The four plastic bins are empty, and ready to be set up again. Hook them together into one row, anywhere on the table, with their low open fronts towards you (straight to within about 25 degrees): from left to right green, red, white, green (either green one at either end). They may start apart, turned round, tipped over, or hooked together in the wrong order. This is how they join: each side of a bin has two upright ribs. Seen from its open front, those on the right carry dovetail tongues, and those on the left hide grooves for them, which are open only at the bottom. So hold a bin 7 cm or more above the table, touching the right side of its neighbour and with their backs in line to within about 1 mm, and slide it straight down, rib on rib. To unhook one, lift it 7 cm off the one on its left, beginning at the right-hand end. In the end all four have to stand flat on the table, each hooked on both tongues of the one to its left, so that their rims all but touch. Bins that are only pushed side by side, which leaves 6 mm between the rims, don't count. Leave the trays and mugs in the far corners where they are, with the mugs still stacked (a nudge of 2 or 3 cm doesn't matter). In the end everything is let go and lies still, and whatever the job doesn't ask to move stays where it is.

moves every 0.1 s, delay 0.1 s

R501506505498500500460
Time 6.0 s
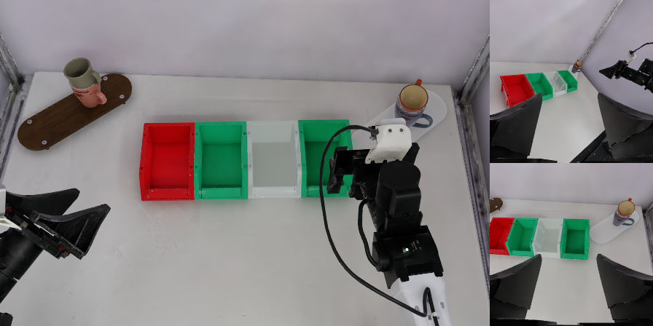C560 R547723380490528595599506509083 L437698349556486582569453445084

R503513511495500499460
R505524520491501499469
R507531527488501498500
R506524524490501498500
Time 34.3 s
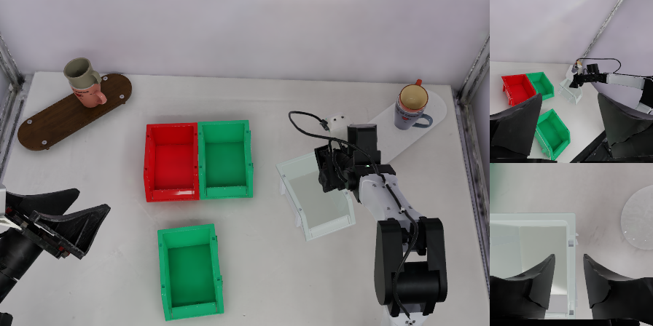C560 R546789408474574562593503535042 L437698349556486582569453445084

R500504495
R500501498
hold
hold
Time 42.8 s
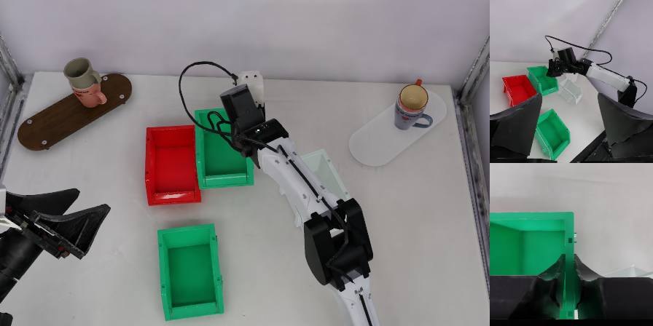C560 R499773428497568573600498506010 L437698349556486582569453445084

R497469502505501503491
R497469503505501503491
R497469503505501503491
R497471504506501503491
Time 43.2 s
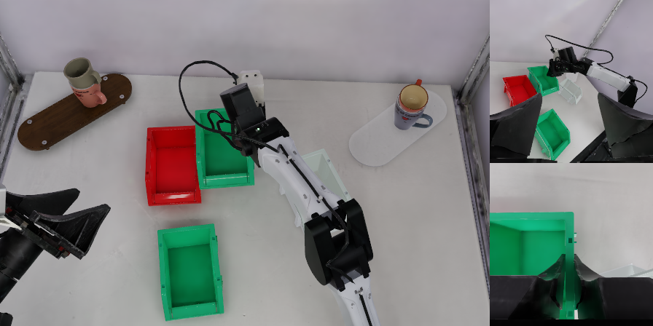C560 R499771428497568573600498506010 L437698349556486582569453445084

R499479503505501503491
R500487500503501502491
R501487500503501502491
R500488500503501502491
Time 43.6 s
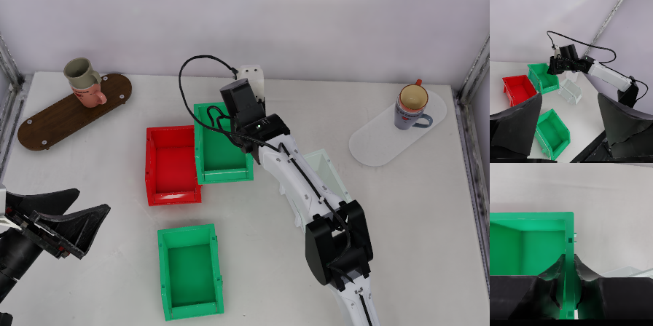C560 R499768429497567574600499506010 L437698349556486582569453445084

R501491500
R500497501
R500503501
R499508501
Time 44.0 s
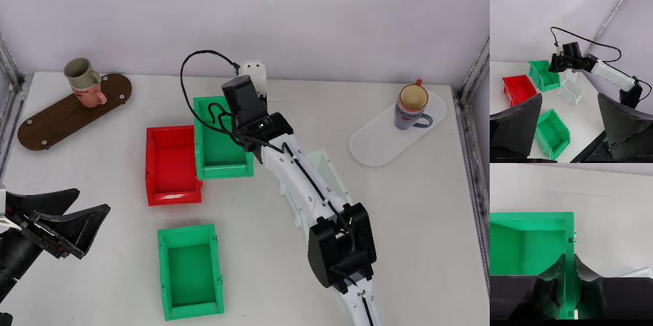C560 R499763429496564577600501505010 L437698349556486582569453445084

R500509500
R499508500
R500507500
R499504501
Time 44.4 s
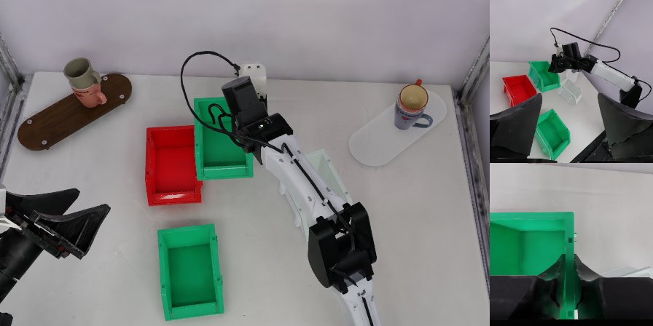C560 R499764429496564577600501505010 L437698349556486582569453445084

R500504501
R500504501
R499504501
R507499500 L500506506498499502460
R514494499498500499491 L501512511495499503460
R526487497 L502521520491497506468
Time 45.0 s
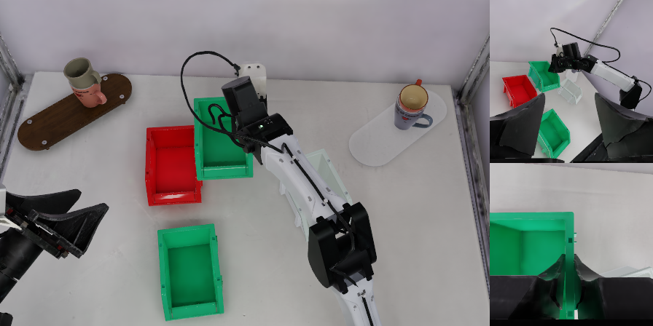C560 R499765429496564577600501504010 L437698350556486582569453445046

R537480495497500499491 L501530528488496509500
R540477492 L500531528488495509500
R544471489 L498530528488494510500
R542469485498498500491 L497528527489494510500
